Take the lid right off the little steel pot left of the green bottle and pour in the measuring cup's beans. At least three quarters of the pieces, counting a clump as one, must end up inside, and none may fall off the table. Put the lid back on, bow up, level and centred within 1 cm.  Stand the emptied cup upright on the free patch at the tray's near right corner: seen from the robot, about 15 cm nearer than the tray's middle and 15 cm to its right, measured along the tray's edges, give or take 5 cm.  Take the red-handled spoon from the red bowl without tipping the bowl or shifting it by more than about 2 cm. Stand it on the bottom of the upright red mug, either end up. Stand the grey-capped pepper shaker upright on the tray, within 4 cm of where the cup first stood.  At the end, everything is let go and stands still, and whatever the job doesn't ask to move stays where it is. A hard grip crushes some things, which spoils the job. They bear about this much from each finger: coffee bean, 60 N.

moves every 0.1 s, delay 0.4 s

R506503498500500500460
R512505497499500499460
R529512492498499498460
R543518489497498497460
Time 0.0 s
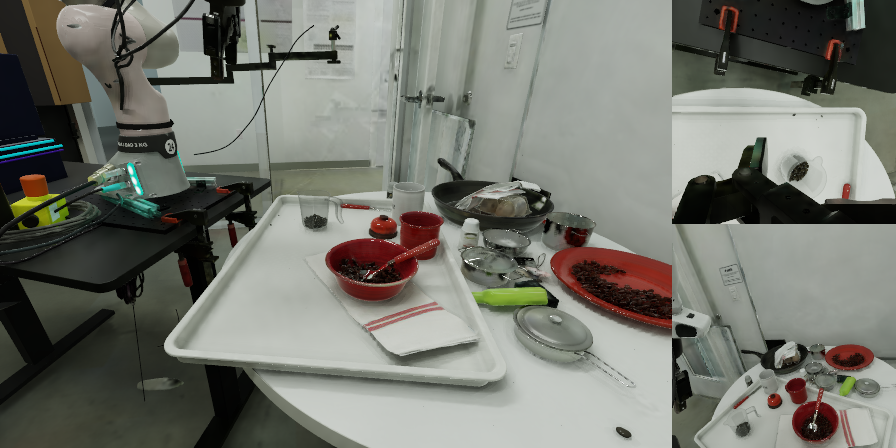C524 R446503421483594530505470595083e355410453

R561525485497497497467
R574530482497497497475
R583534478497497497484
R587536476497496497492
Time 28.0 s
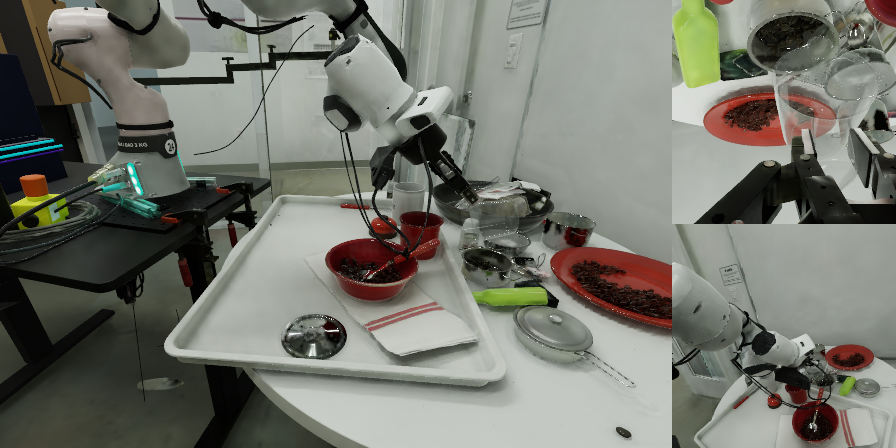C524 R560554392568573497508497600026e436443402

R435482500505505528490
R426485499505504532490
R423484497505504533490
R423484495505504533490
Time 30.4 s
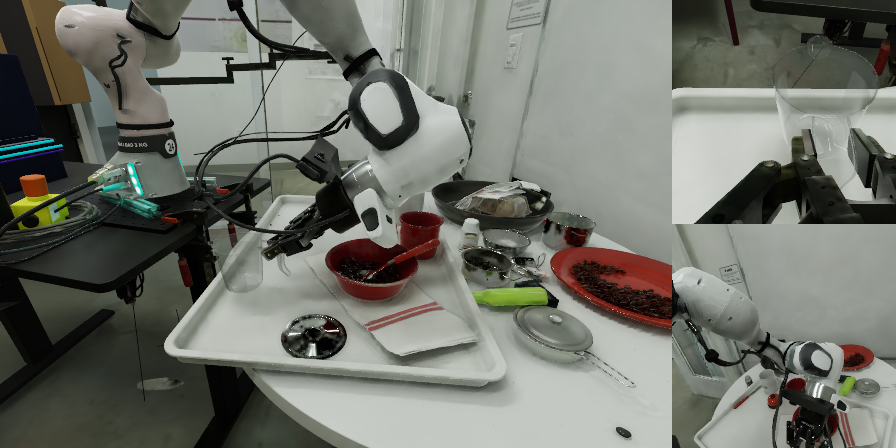C524 R470570369419558510511499599026e455453419

R507499499
R507499499
R507499499
R507499499
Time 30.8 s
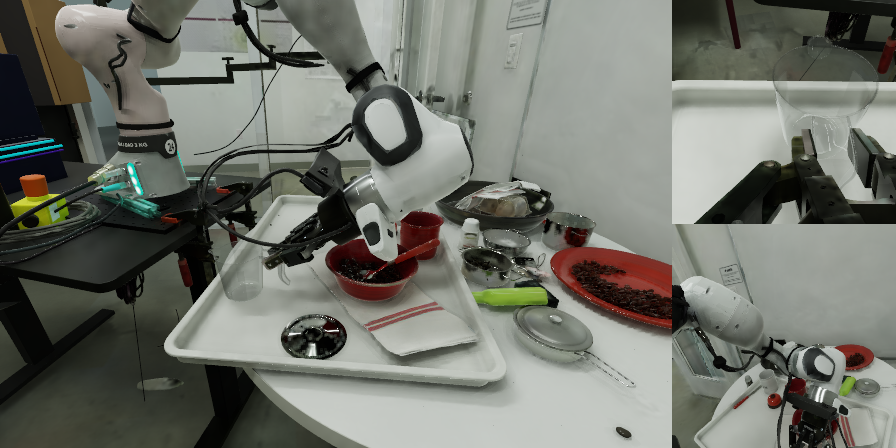C524 R470573368418556509511499599026e456457418

R506499499
R504499501
R503499502
R501499503
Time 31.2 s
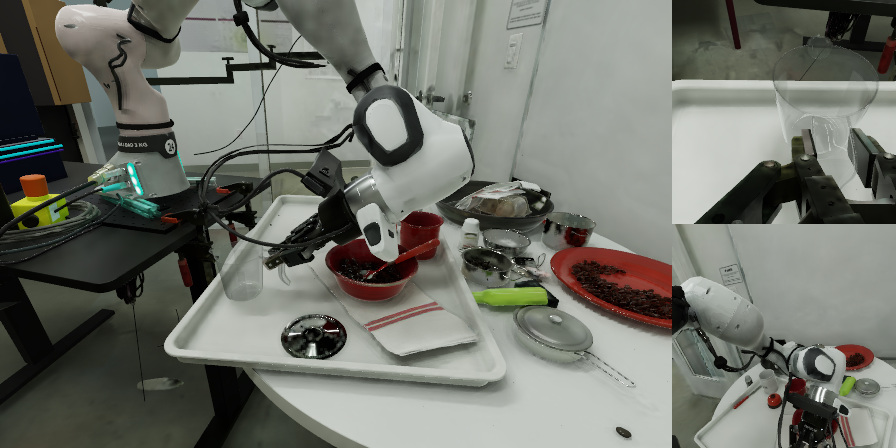C524 R470573368418556509511499599026e456458418

R501499503
R500499503
R499499503
R499499502
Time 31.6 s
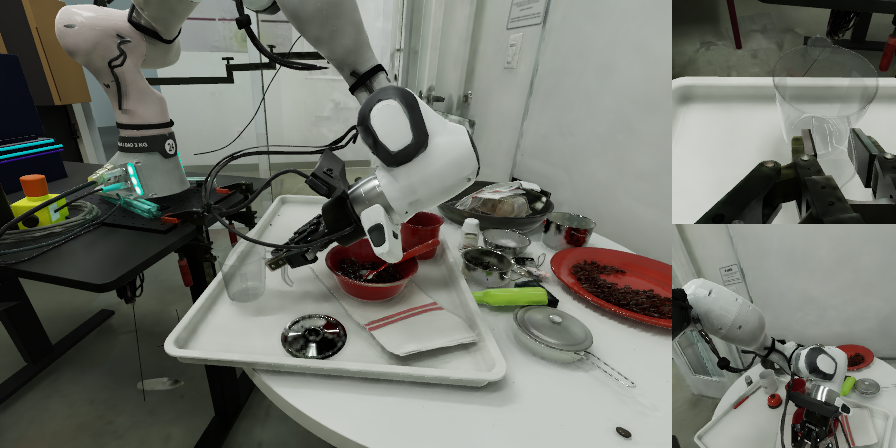C524 R471573367417556509511500599026e457459418

R499499502
R499499501
hold
hold
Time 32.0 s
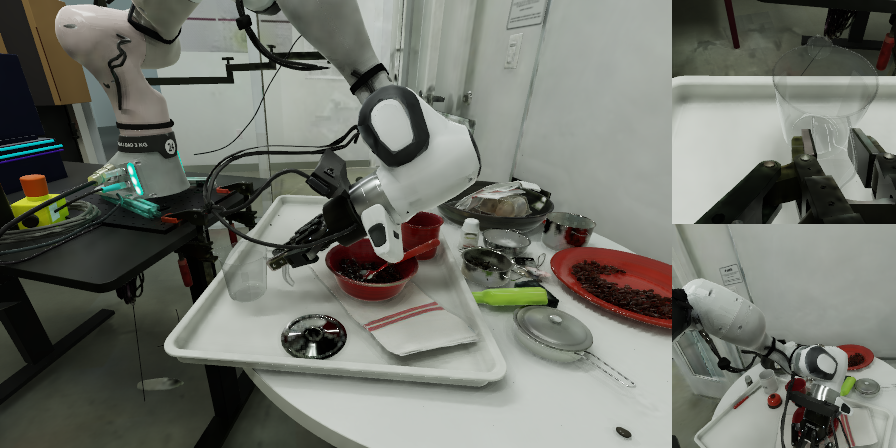C524 R472573368418556510512499599026e457459418

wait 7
R499498501499500501530
R499498501499500501530
R499497501499500500530
R500497500500500500522
R500491500500500500514
R500484500500500500506
R500472499500500499475
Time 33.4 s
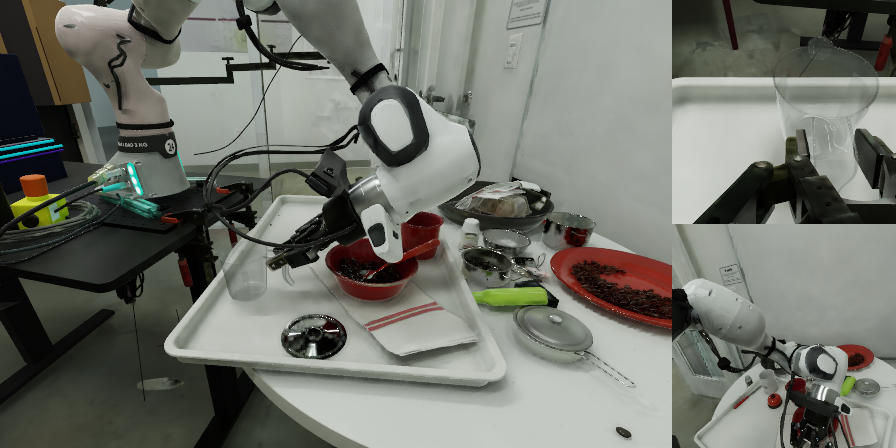C524 R472573368418556510512499599037e457459418

R501463498499500498475
R503467495499499494477
R504474492499498490486
R508485485499497481495
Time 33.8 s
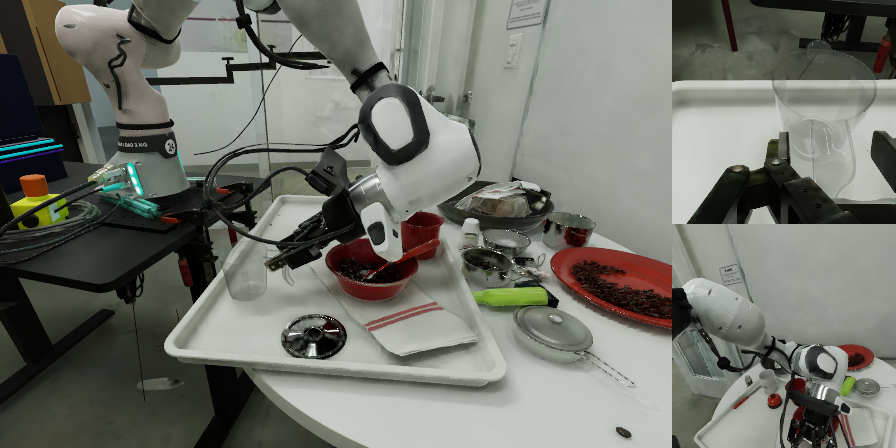C524 R472572368417555511513499599054e456458418

R511494479499496473500
R515498472498496465500
R517497470498496460500
R518497470498495457500
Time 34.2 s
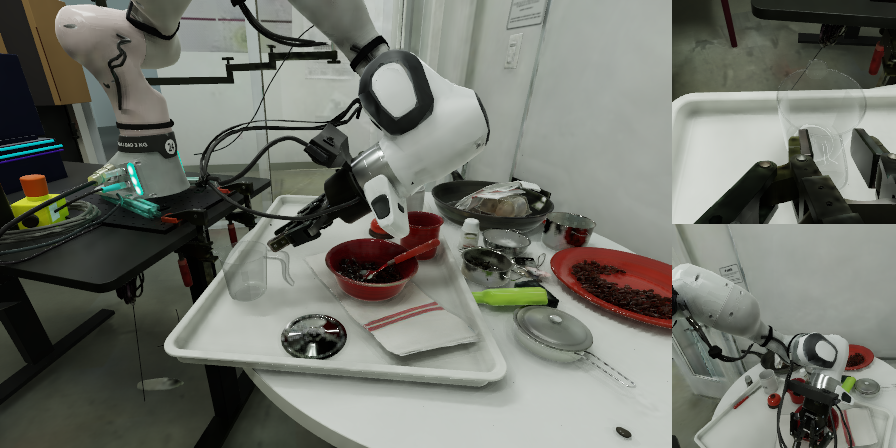C524 R474564366421560511513500599030e453451418

R519498472498494455500
R518501476498494456500
R518504479498494457500
R515505483498494463500
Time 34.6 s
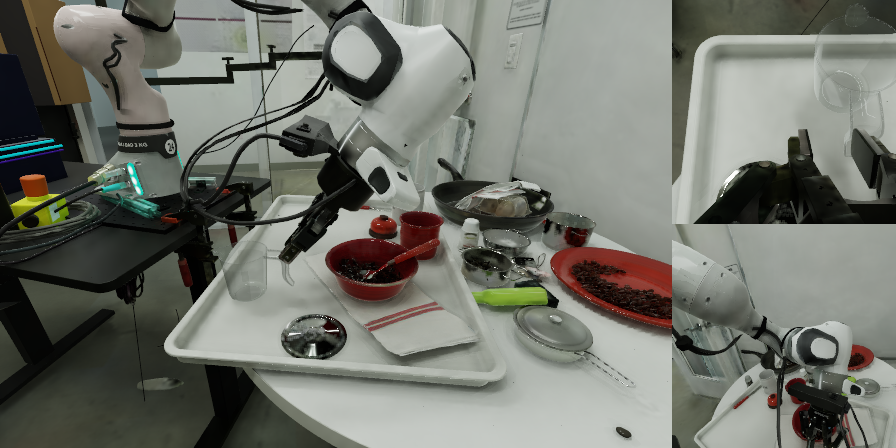C524 R480565356444583506511500599030e446440417

R513506485497494469500
R510504490497495477500
R509502494497495483500
R507499498498495490500
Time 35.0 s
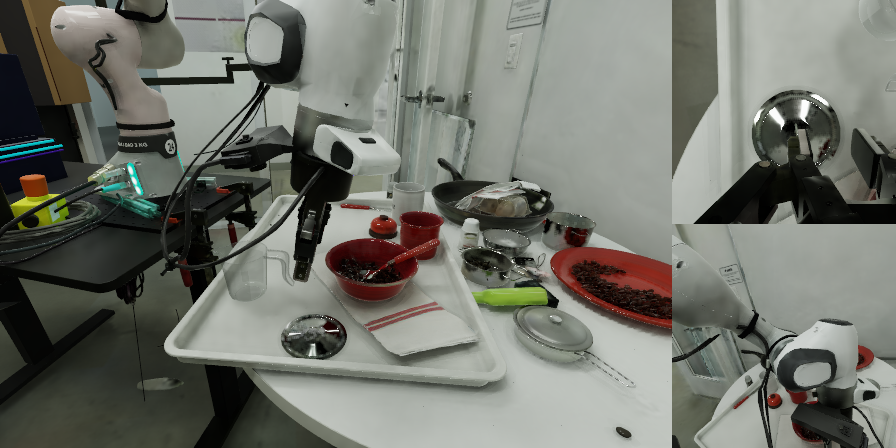C524 R487567347485599503509498600030e434430414

R505496500498495494500
R504495501498496496500
R503495501498496497500
R502495501498496498500
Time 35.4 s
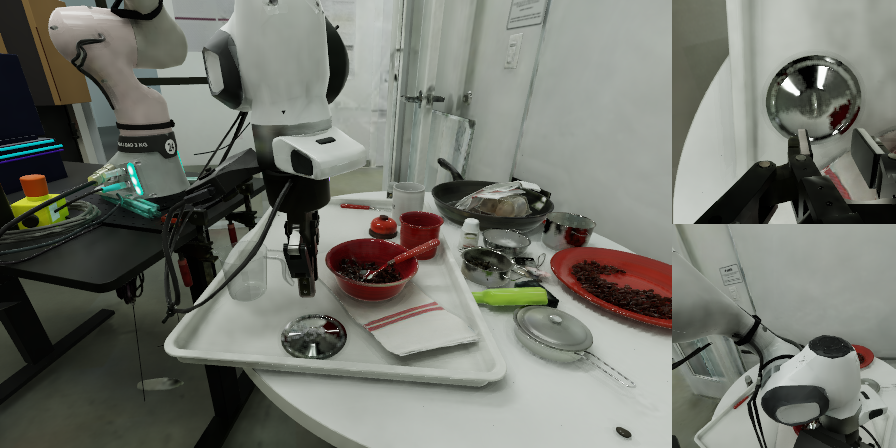C524 R489569343508600501507498600030e428428409

R501495500498496498500
R500496500498497498500
R499497500
hold
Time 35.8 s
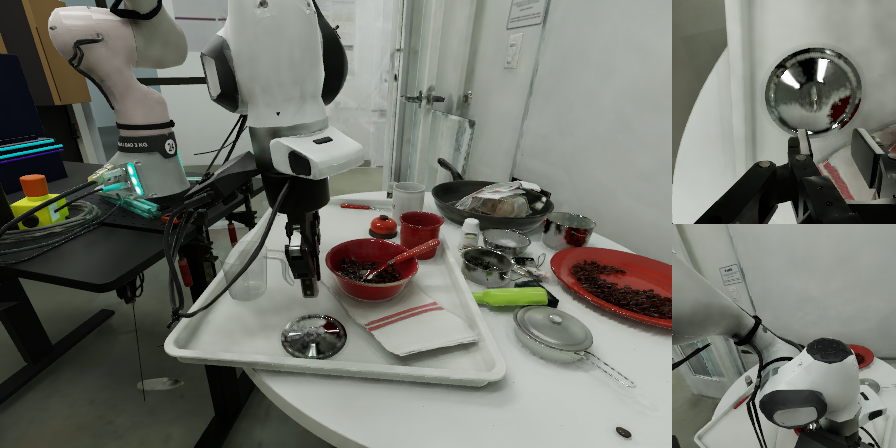C524 R490569343510599501506498600030e427428408

hold
hold
hold
hold
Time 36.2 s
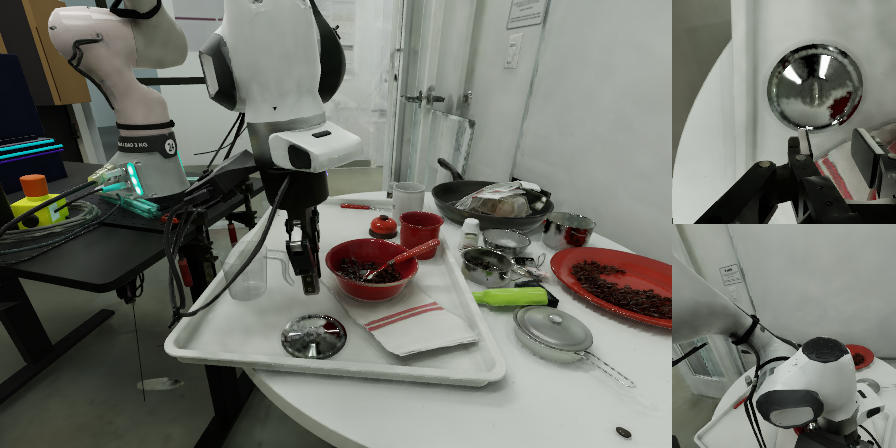C524 R490568343512599500503500600030e427427409

R501507499500501500500
R501513499500502500500
R501528499501504501500
R501541499501506501500
R502546497500506501500
R503547496500505501500
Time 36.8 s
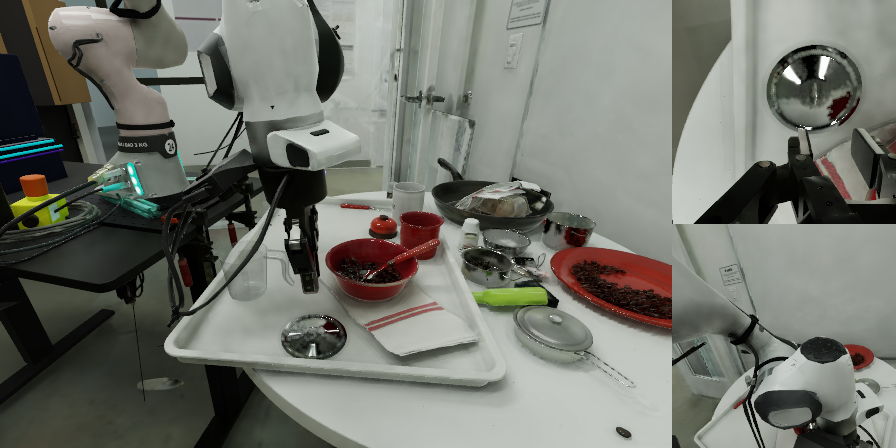C524 R490568343512599500503500600030e427427409

R505542495500504500500
R507537493500503500500
R508531492
R508527492
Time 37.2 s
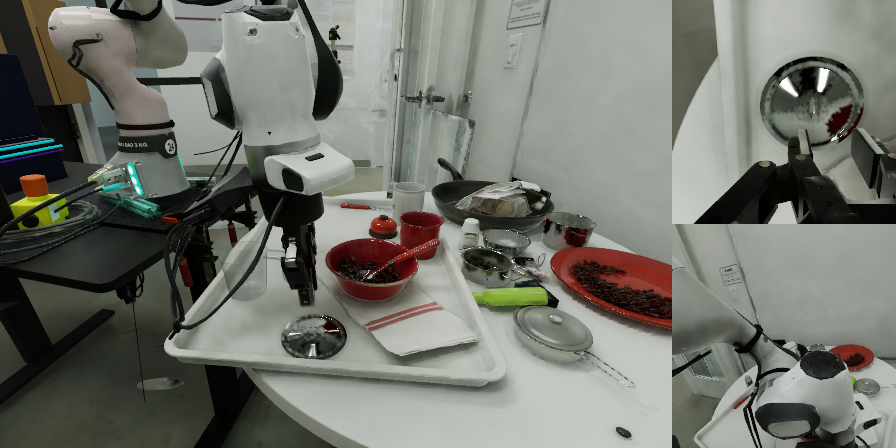C524 R489576344512599500506500600030e429430407

R508520492
R508515493
R507511493
R507509493
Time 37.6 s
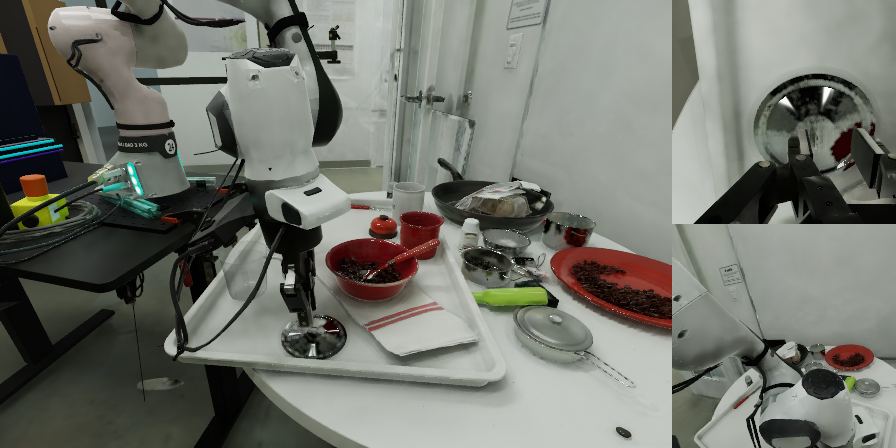C524 R488585345512599499508500600030e432435403

R506508495500502500470
R504507497500502500470
R502504499500501500472
R501501500500501500481
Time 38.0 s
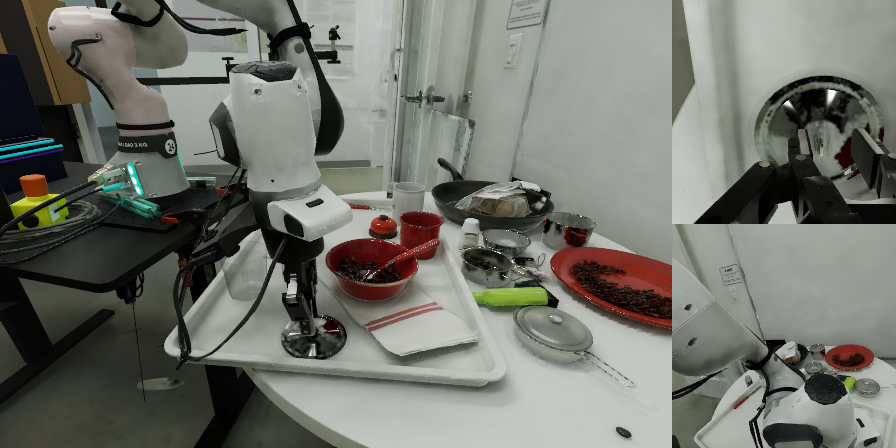C524 R489587344512599499508500600030e433438402

R500499500500500500490
R499499501
R499492501
R499484501
